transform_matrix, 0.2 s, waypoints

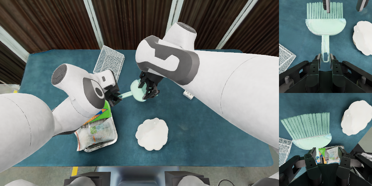R 425 -32 196, -25 39 -89, -94 -30 13, 55. L 421 87 148, 14 -41 -90, -94 -34 0, 21. Camera 138 -15 843, 39 0 -92, -1 -100 0
right matrix: 0.213 -0.945 -0.249 0.425 -0.871 -0.299 0.390 -0.032 -0.443 0.134 -0.887 0.196; gripper: 0.055
left matrix: 0.309 -0.940 0.144 0.421 -0.847 -0.341 -0.409 0.087 0.433 0.004 -0.901 0.148; gripper: 0.021

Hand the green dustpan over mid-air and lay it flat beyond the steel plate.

right matrix: 0.249 -0.945 -0.214 0.428 -0.862 -0.316 0.396 -0.025 -0.442 0.086 -0.893 0.193
left matrix: 0.311 -0.938 0.151 0.409 -0.845 -0.346 -0.407 0.067 0.435 -0.001 -0.901 0.148; gripper: 0.005
